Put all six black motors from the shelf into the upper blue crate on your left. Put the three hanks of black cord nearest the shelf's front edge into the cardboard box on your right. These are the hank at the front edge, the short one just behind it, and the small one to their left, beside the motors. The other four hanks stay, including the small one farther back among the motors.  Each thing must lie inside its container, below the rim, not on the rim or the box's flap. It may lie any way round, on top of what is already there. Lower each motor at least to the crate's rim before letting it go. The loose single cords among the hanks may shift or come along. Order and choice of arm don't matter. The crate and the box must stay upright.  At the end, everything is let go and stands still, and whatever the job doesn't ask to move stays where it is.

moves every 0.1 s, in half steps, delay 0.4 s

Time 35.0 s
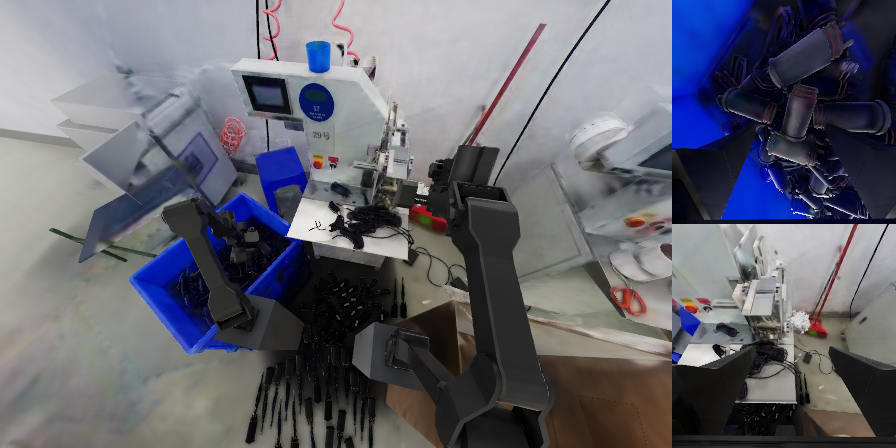C557 R560598335515564575598500480086 L389716354491598519525520405081

L500448500502502501500
L500406500503504503500
L501378498505506504500
L503364499506508507500
L507366499506510507500
L522366505507514508500
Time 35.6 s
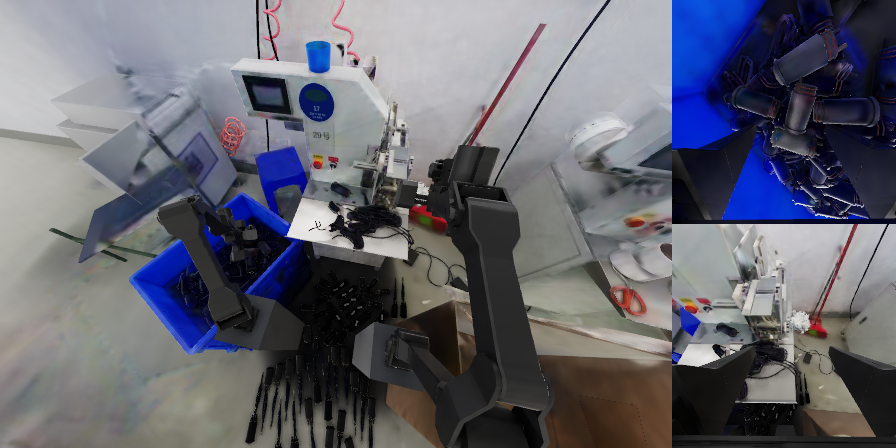C557 R560598335515564575598500480086 L389709354491598520524521405080

L533366510509520509500
L558378517510532511500
L573388522511538514500
L596408530515546516500
L607422535517552516500
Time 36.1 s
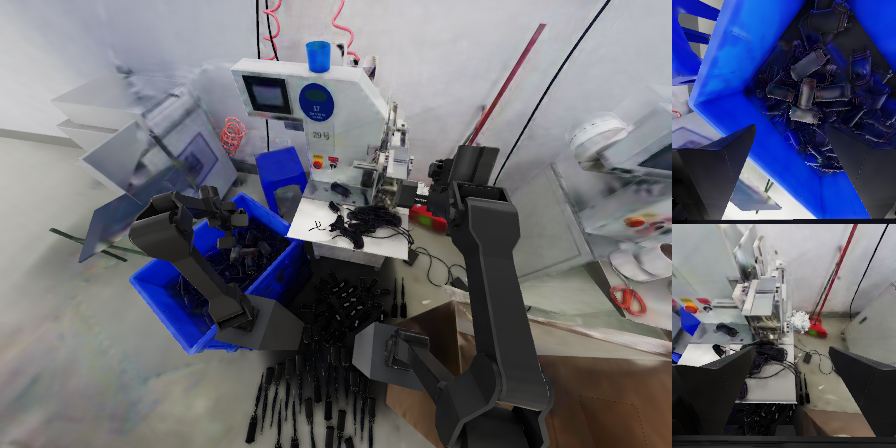C557 R560598335515564575598500480086 L392675355488596526514528405080

L621448539517556516500
L625464544519556515500
L629478545520554514500
L631484544522554514500
L631488544522552514500
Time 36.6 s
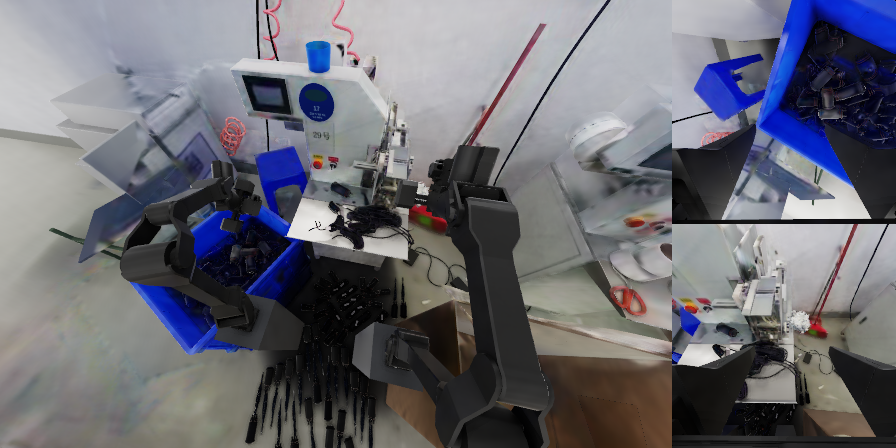C557 R560598335515564575598500480086 L414652363490590542474538411080

L631488544522548514500
L630488543523544513500
L631488544523544513500
L631488546524542511500
L631488546524540511500
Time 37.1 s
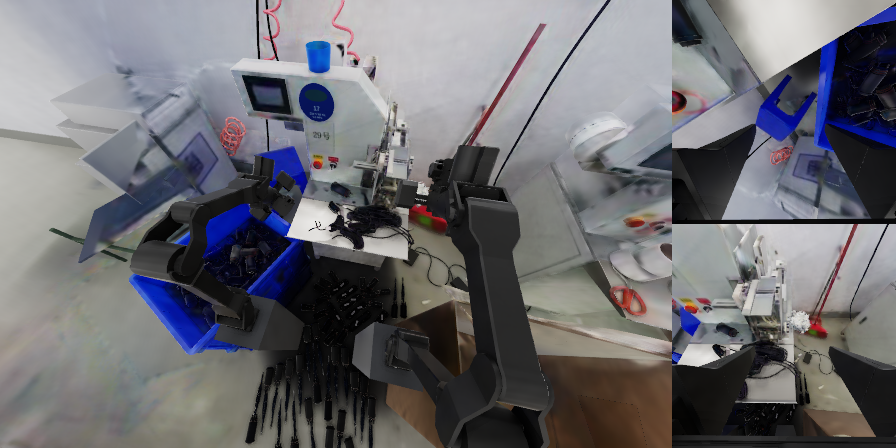C557 R560598335515564575598500480086 L447647374504580559433546442080

L626494546525534509500
L622498546523530508500
L589508536515522505500
L557514528510512502500
L524512515504504502500
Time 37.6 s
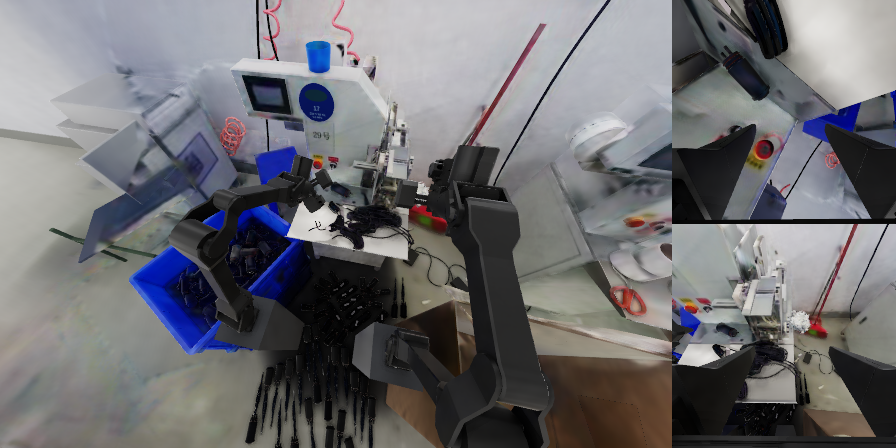C557 R560598335515564575598500480086 L477645385519570569415546477080

L508504506
hold
hold
hold
hold
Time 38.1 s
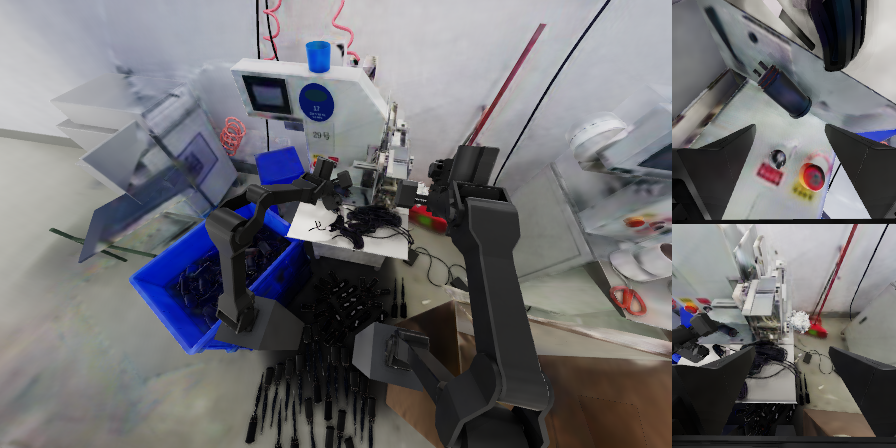C557 R560598335515564575598500480086 L496647392528563573410544497080

L509516513484502510500
L520534524466502522500
L525550527455502526500
L523558526456502524500
L516548518468502516500
L510536511480502511500
L506518507491500505460
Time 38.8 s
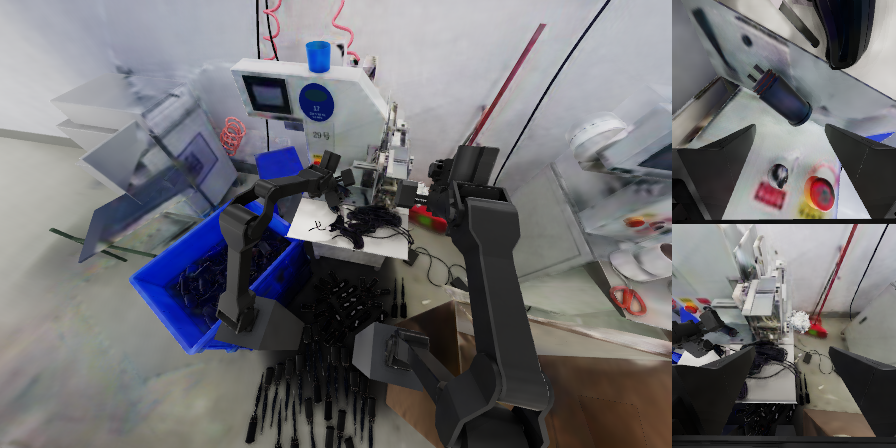C557 R560598335515564575598500480086 L499652396522575562407534492080

L501506503497500501460
L502500501500500500460
L501502498500500500477
L501502498500500500480
L498502499500500500481
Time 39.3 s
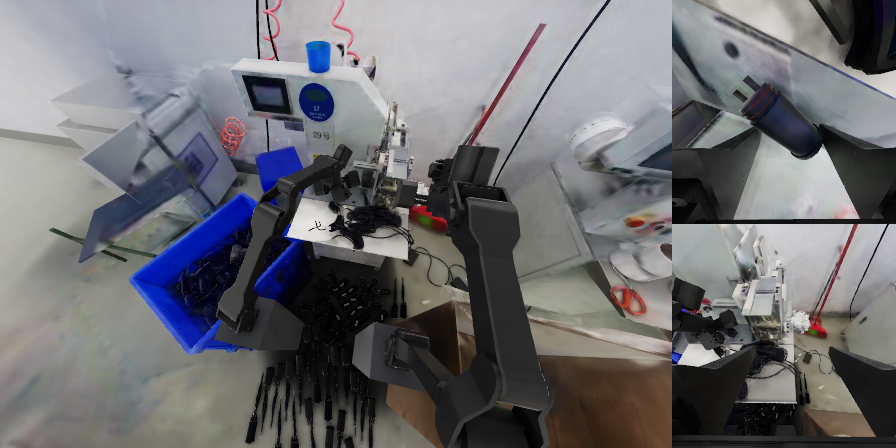C557 R560598335515564575598500480086 L502661399513588546403522487055

L500502500500500500481
hold
hold
L490478489516500490490
L479458478532500482490
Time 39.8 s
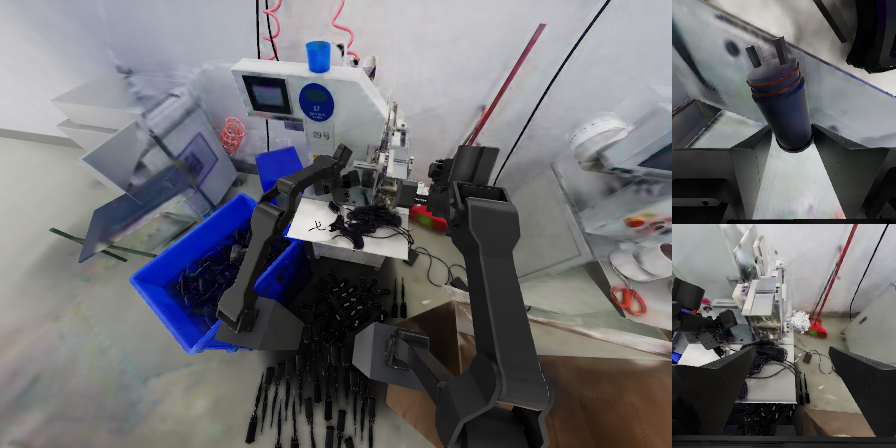C557 R560598335515564575598500480086 L502661399514588546403522487042

L456440460546498475490
L436428451550496472490
L406458442525490483490
L388486436502486496490
L377504433485482504490
L377510433482478505490
L377508433481476503490
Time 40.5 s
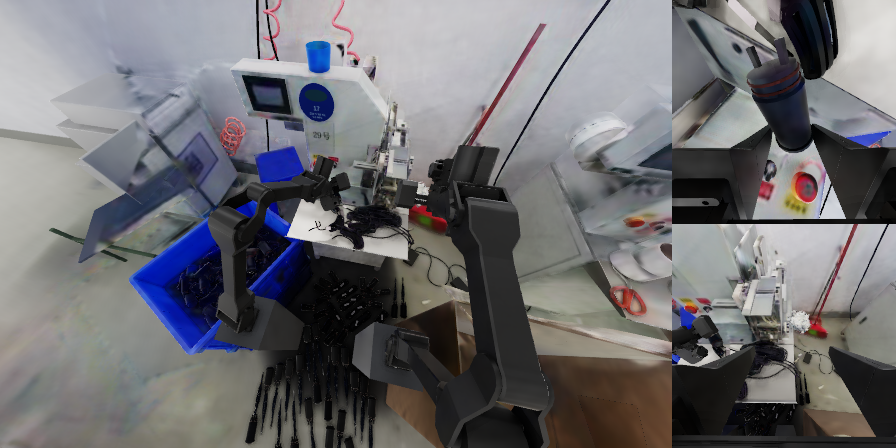C557 R560598335515564575598500480086 L491650391525568569409540494042

L374510434479474502490
L376508435479472502490
L377510433479472502490
L374510434480468500490
L374510434481464498490
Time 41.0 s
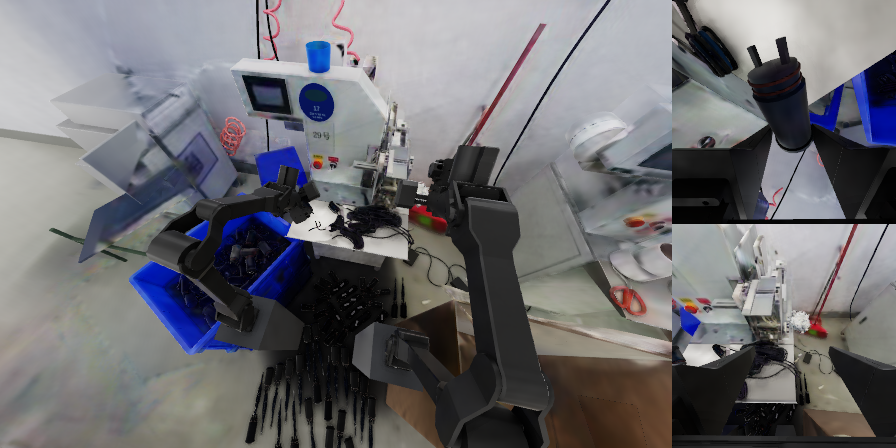C557 R560598335515564575598500480086 L460651373511577563411536472042

L377508433480460495490
L377508433480458495490
L374510434481454494490
L375516432481454494490
L379530437484454493490
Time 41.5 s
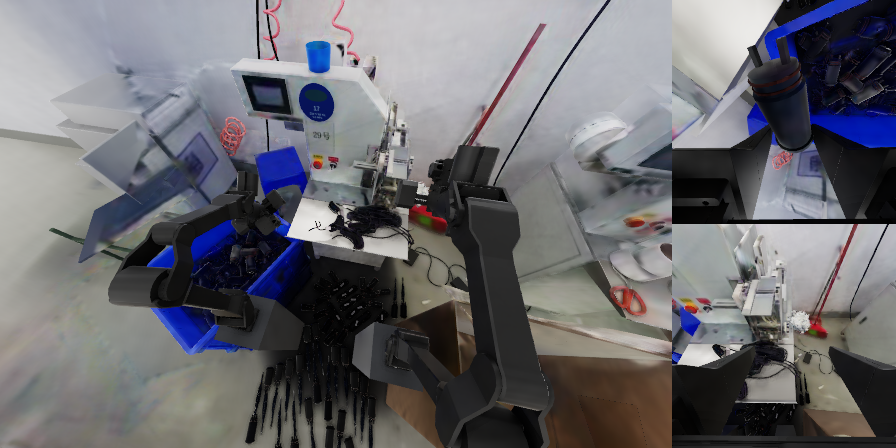C557 R560598335515564575598500480086 L429653356495587549423528442042

L383542438484452491490
L394568443487456490490
L404586450489462491490
L426610464491470491490
L442622474494476493490
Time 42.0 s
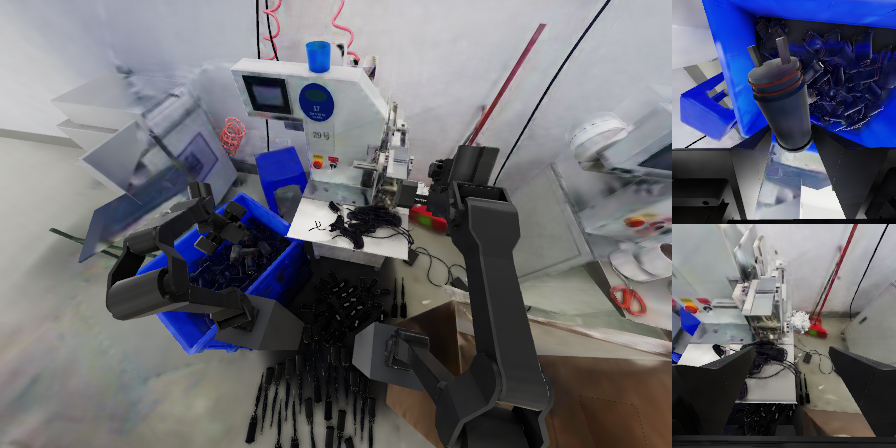C557 R560598335515564575598500480086 L398658339485594529454520413042

L465632484497486497490
L477634492499492497490
L489634500
L495630502
L498598504
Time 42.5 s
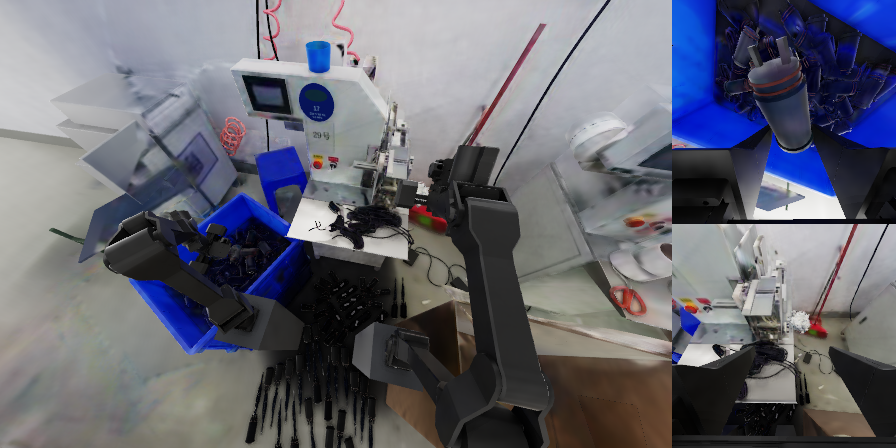C557 R560598335515564575598500480086 L379684328486598517482514403042

L498570504
L498532505499500502517
L498510504500500500517
L497500503502500501515
hold
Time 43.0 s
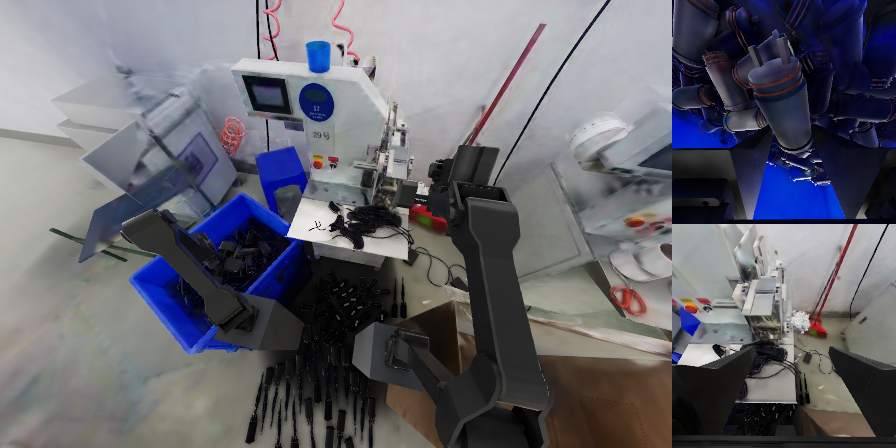C557 R560598335515564575598500480086 L377714327487598516485514402042

hold
hold
hold
hold
R482518501489492500495 L499468502
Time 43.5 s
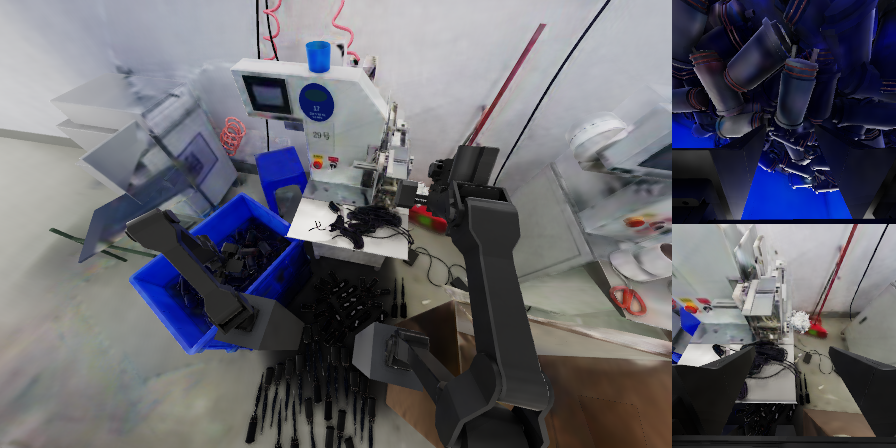C557 R560598335515564575598500480086 L377717327487598516485514402057

R464536501478484499495 L500440500
R434566501462468496489 L499396502
R413586502450458495493 L504370495
R404596503444452492487 L501352498
R404596503444452492494 L501350498
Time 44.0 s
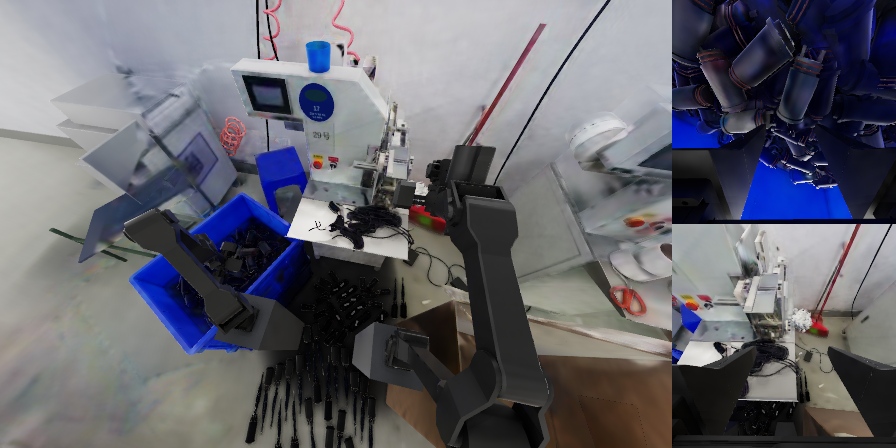C557 R558600335513567573598499483081 L377713328486598516485514402057

R409598503449454492488 L501354498
R411602502450454490495 L501356498
R422604502458460490490 L501390498
R435604503465466491500 L499420497
R461584504478480495500 L501464498
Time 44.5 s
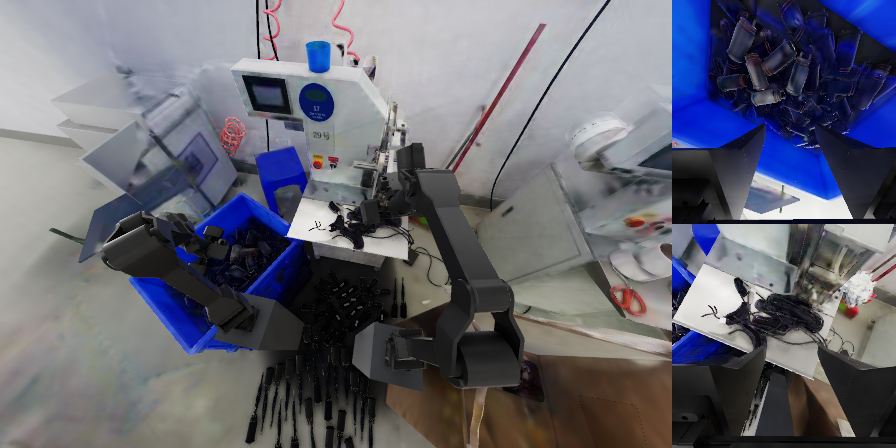C557 R536622335496592539597495522060 L377679328487598516484514402057

R480562504490490498500 L500486500
R495530502
R500510500
hold
hold
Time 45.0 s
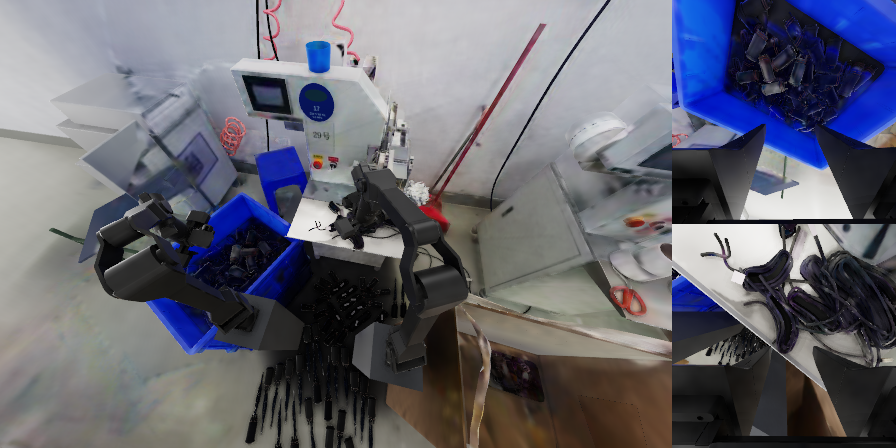C557 R520646335495600508587500549049 L377659327487598516484514402057

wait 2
R499522502500506500500
R497546503500512500500
R498566504497510501500
R498570504499508502500
R499556502
R499542502
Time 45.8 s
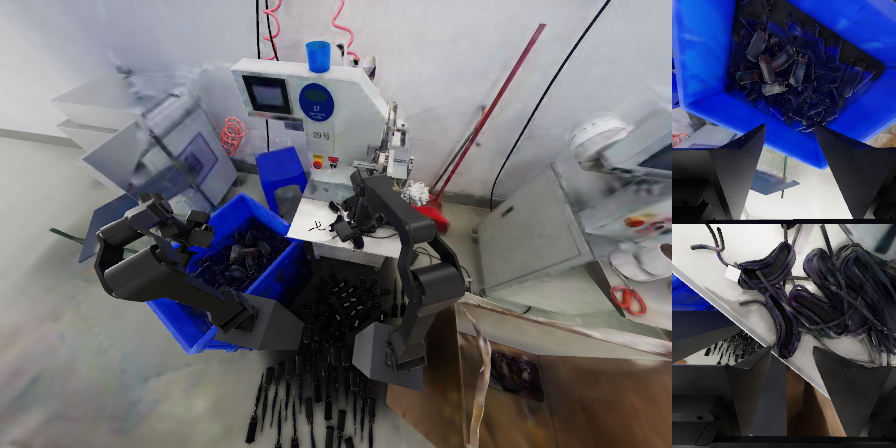C557 R520651335495600508588500548049 L377659327487598516484514402057

R498520504500500500460
R502508501498500499460
R503502499499500497465
R503502499501500498474
R501504498500500500475
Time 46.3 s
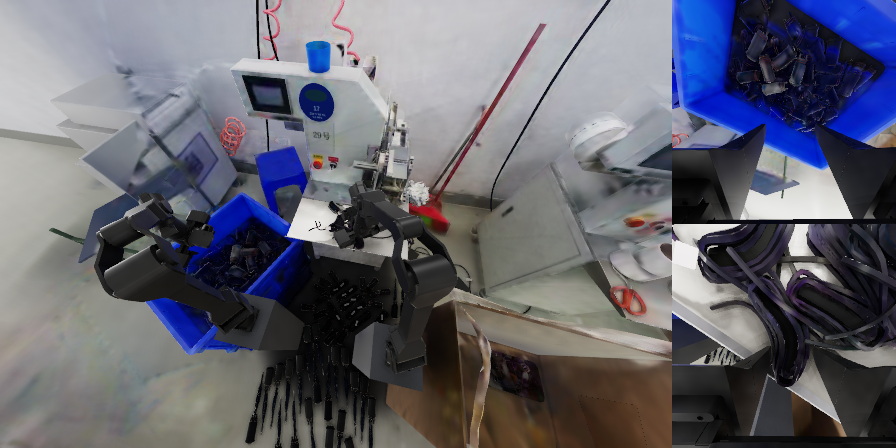C557 R520664336495600508590501543041 L377659327487598516484514402057

R501504498500500500475
hold
hold
R501474498
R502448496
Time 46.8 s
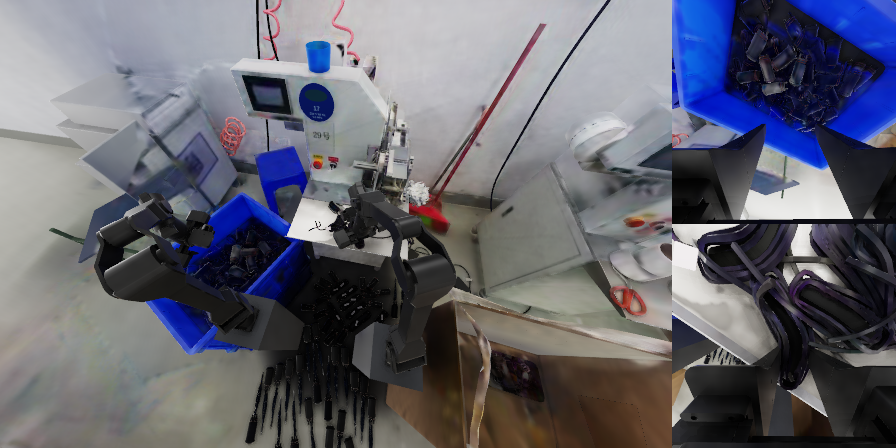C557 R519665336495600508590501544025 L377659327487598516485514402057

R520420485500502500490
R536406468500504500490
R570428448501512498490
R594458428499516497490
R608478417499522497490
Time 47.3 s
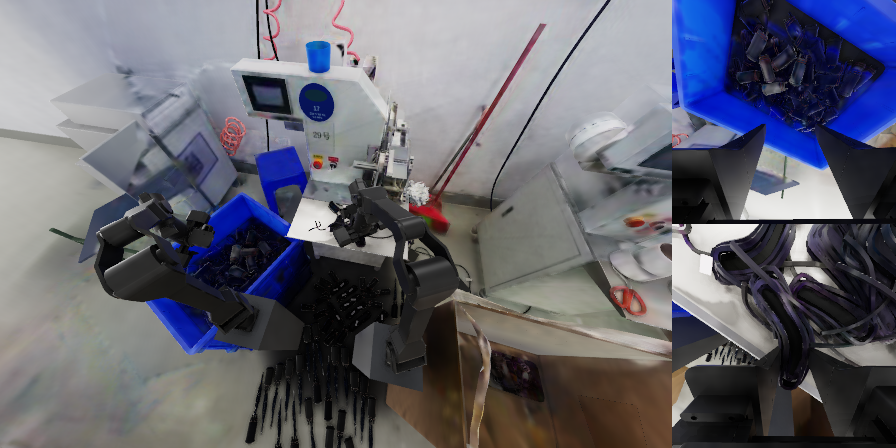C557 R520659335496600507590501543025 L377659327487598516485514402057

R607480414501524498490
R606482412499530497490
R606482412498534499490
R604484411498542499490
R604484411499546497490
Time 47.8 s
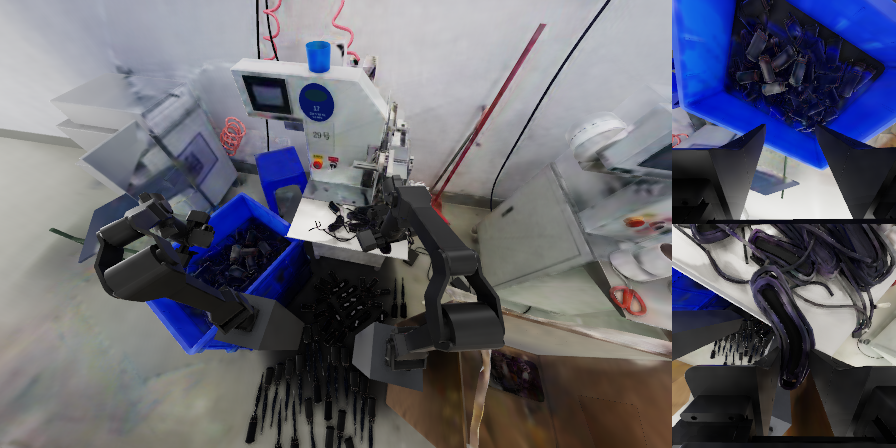C557 R540645320498600507595500531025 L377659327487598516485514402057

R602484410499550497490
R603484408500554500490
R600486405500556500490
R600486405498558499490
R598486404498554499490
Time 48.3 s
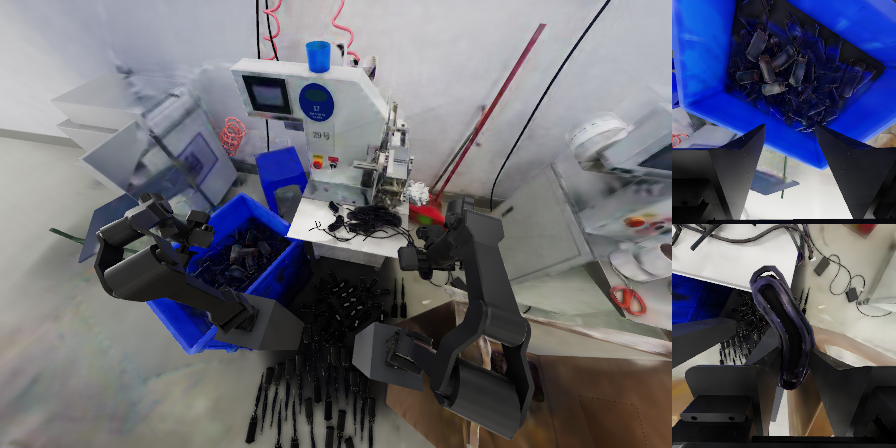C557 R567640298501600506600499496025 L377659327487598516485514402057

R597488403498552499490
R596490401498548499490
R594492400498544499490
R593496397498540499490
R591498396498534499490
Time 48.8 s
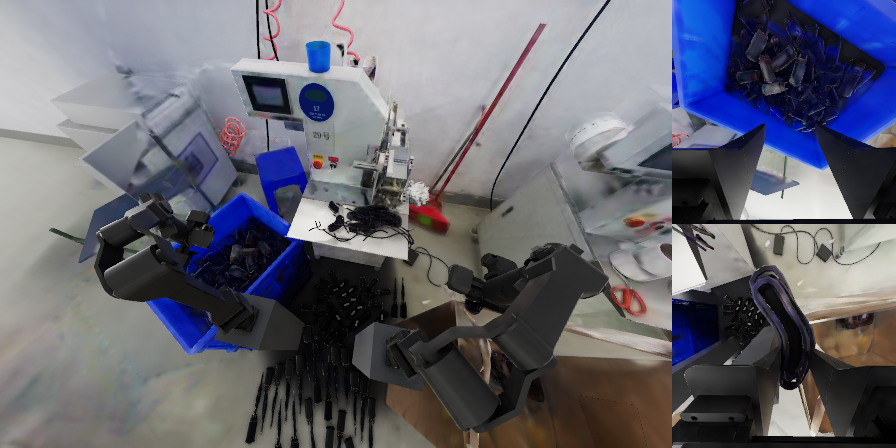C557 R592637274503600503586499450025 L377659327487598516485514402057

R587524401500526500490
R582550406498522499490
R567586425498514499490
R552608442498510499490
R534626463
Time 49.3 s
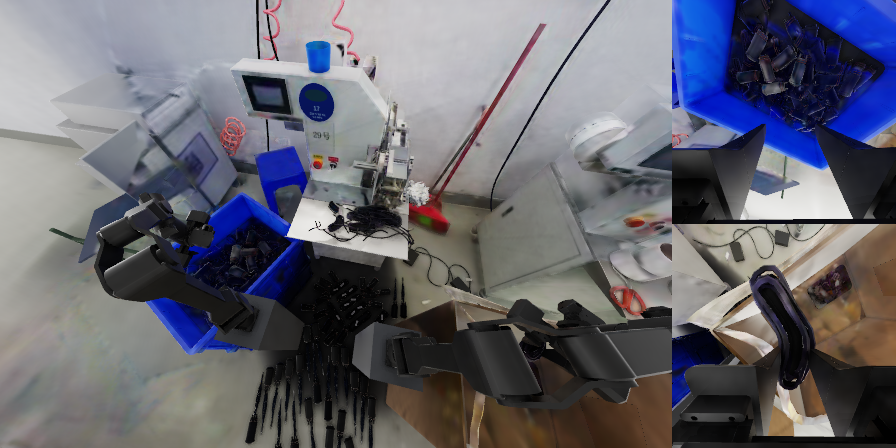C557 R616637248503600501563499422025 L377659327487598516485514402057

R524632476501504498490
R514636489
R510638493
R505638498
R504638500
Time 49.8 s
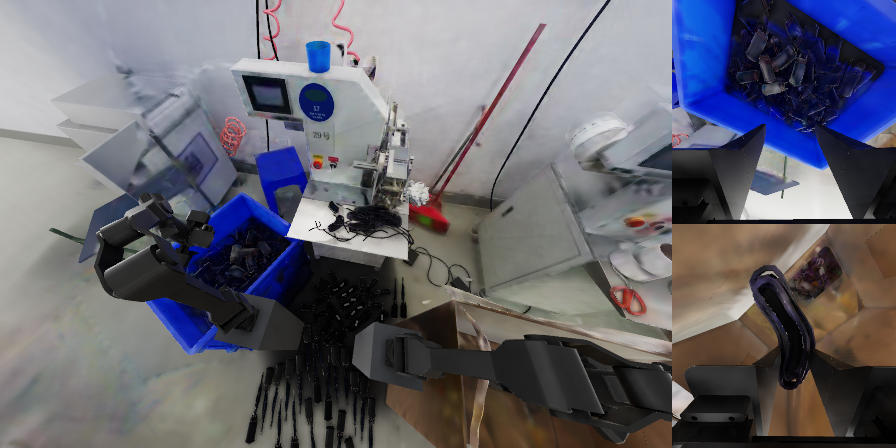C557 R628662233503600500555498416025 L377659327487598516485514402057

R504638502
R504638502
R503638499500500500490
R507636499
R507632499
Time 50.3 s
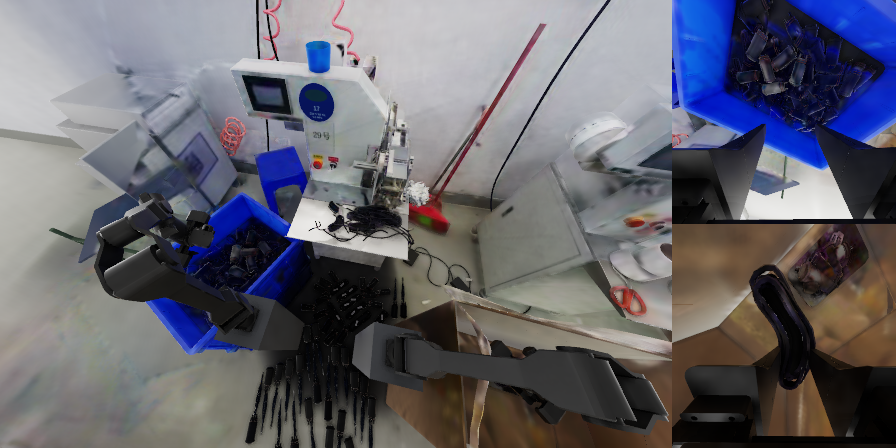C557 R629694232503600500554498416025 L377659327487598516485514402057

R506626501
R504596500
R504568500
R510532498500500500523
R504510500500500500523
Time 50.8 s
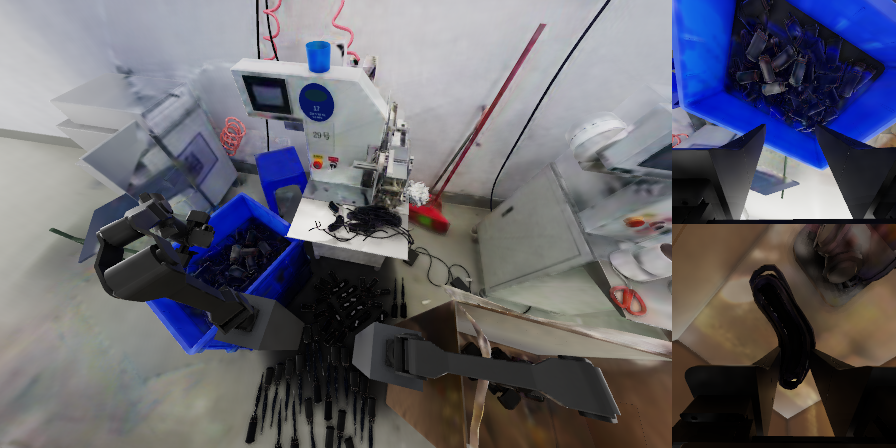C557 R629732232502600500554499416025 L377659327487598516485514402057

R504498500500500500521
hold
R504498500
hold
hold
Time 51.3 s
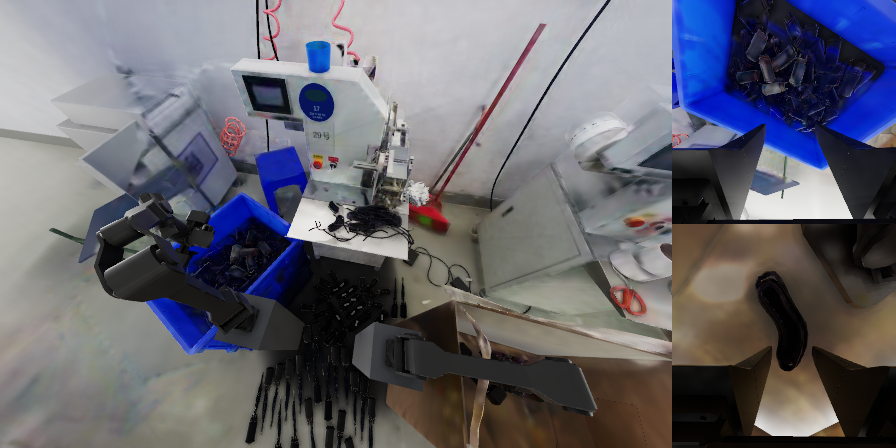C557 R629744232502600500554499416048 L377659327487598516485514402057

R500472500
R497442501
R498398499
R497370501
R500356500
R497356501
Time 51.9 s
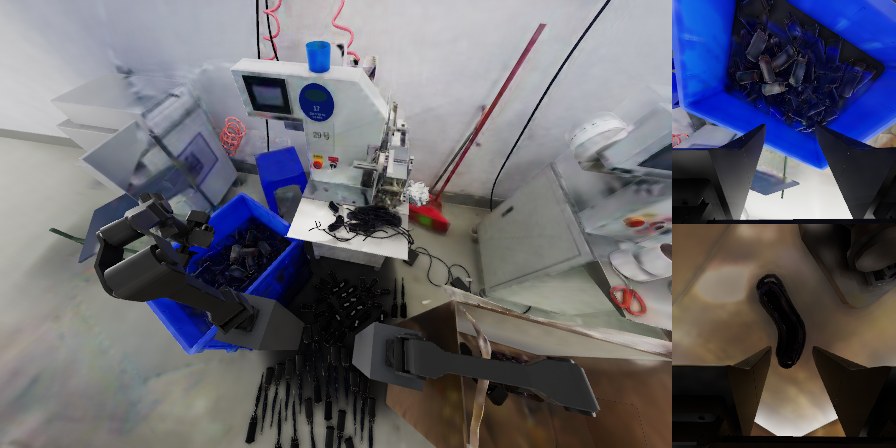C557 R629740232502600500554499416048 L377659327487598516485514402057

R496356498499500497494
R498354499499500497494
R496354500
R498354499
R494354504
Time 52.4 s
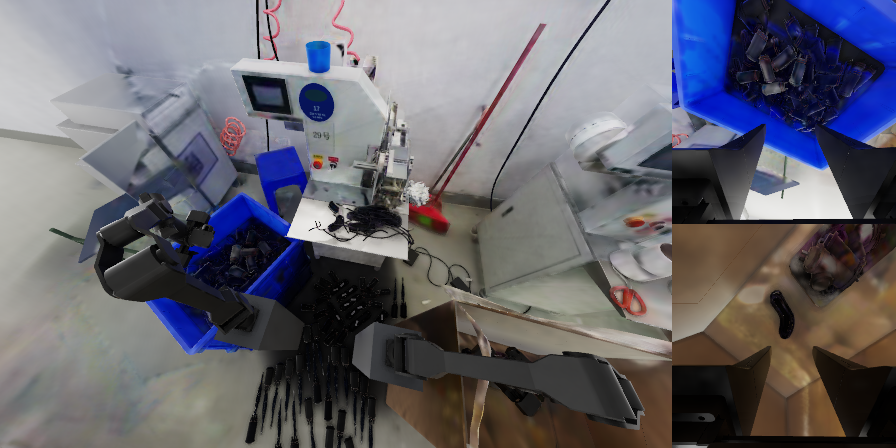C557 R629707232502600500554499416045 L377659327487598516485514402057

R494354508501498498500
R480356520500492500500
R472362529500486500500
R455378552500476500496
R440392569500468500500
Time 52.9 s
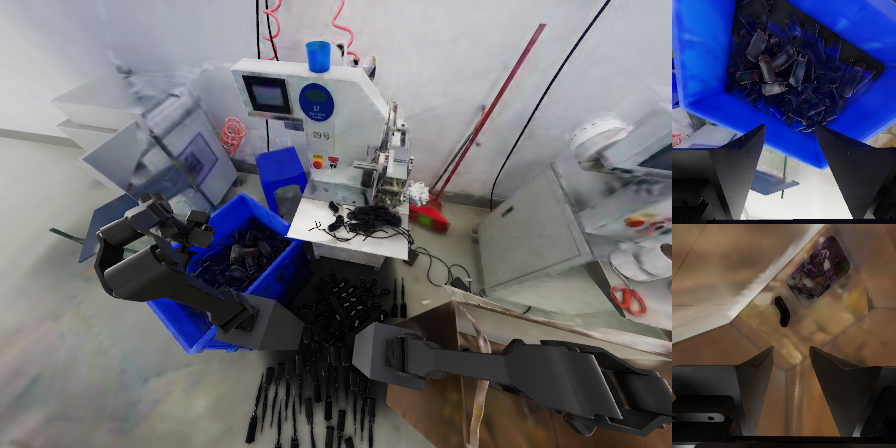C557 R629671232503600500554498416041 L377659327487598516485514402057

R424432591499456502500
R414462602499446502500
R406490607499436502500
R405500608499432502500
R403504608499424502500
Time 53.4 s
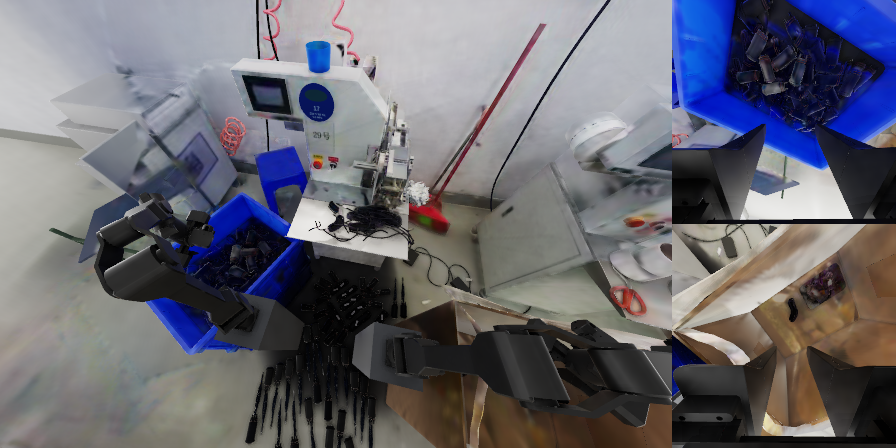C557 R619640244503600500569498428035 L377659327487598516485514402057

R402504605500420500500
R399504601498416499500
R397506602498414499500
R396506600500412500500
R394506599500412500500
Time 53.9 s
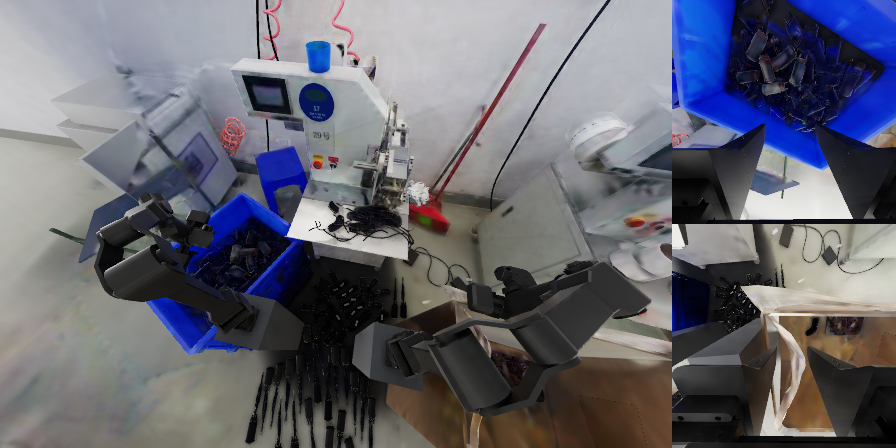C557 R596637271501600501598499479035 L377659327487598516485514402057

R393506596498416499500
R393506596498420499500
R394506594500426500500
R392508594500430500500
R390508593500438500500
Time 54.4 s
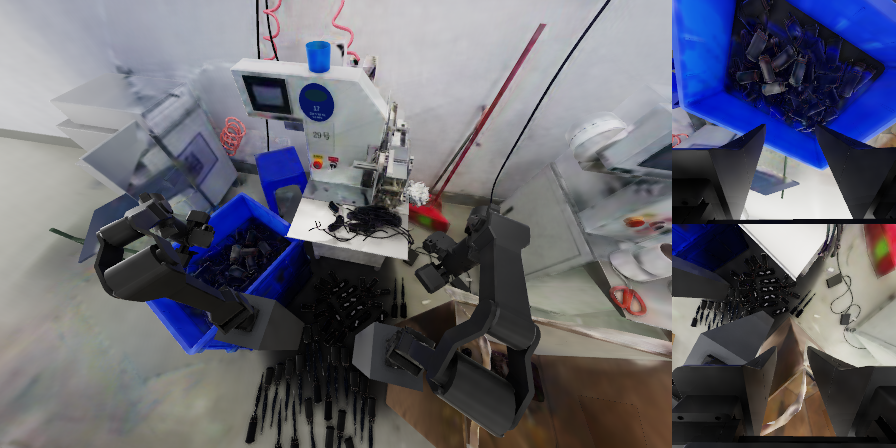C557 R569639296500600501585499553035 L377659327487598516485514402057

R388506592500442500500
R389508595500448500500
R391510595500452500500
R406516600500464500500
R421520607500472500500
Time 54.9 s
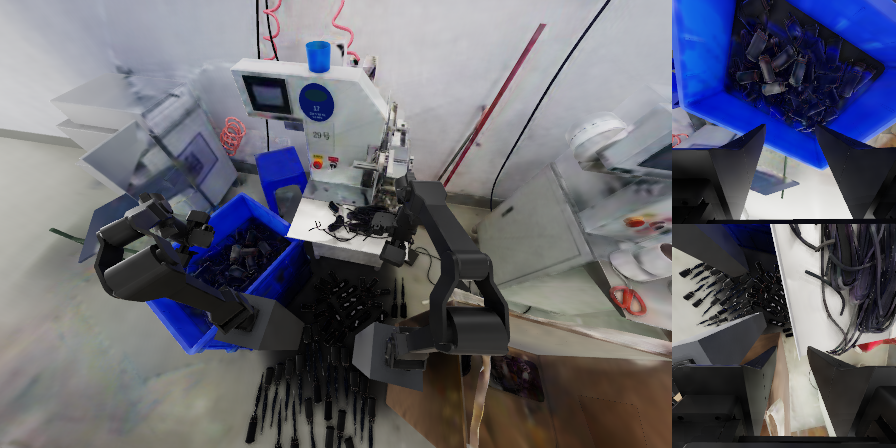C557 R542641320500600500539500592035 L377659327487598516485514402057

R458524588500486500500
R484522565
R500514533
R500504511
hold
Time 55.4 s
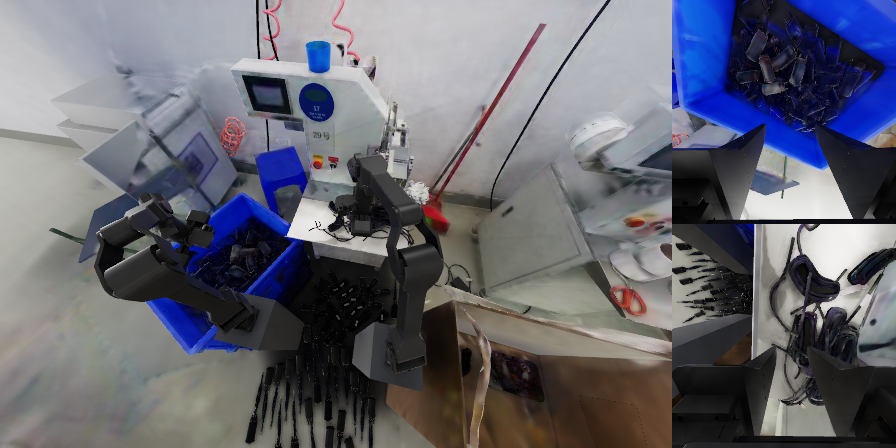C557 R519646344500600500507500600035 L377659327487598516485514402057

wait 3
R500522500500498500500
R500546500500494500500
R500566500500494500500
R501570503500494500500
R500558500
